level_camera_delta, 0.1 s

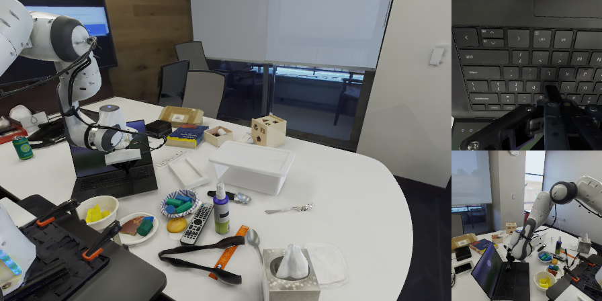R -472 624 1006, -8 97 24, -94 0 -35, 1. Camera 655, -1 47 88, 100 3 0

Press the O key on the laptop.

R498506503500503500499
